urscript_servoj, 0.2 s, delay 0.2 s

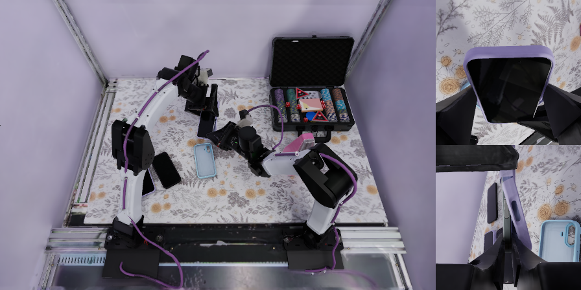R joints 41 102 45 44 -1 57, 348 44 139, 72 66 -22, 23 -52 -82, 8. L joints -22 126 122 -59 23 -12, 434 55 162, 24 -52 -82, -33 -84 43, 75. Camera -171 6 965, 50 1 -87, 1 -100 -1
servoj([0.7086, 1.7824, 0.7858, 0.7744, -0.0216, 0.9924]) # right
rq_move(232) # right
servoj([-0.3796, 2.2005, 2.1218, -1.0309, 0.3998, -0.2069]) # left
rq_move(35) # left

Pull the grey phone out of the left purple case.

servoj([0.7577, 1.7229, 0.8818, 0.5149, 0.0960, 0.9768]) # right
rq_move(255) # right
servoj([-0.3852, 2.2116, 2.1200, -1.0234, 0.4023, -0.2139]) # left
rq_move(156) # left
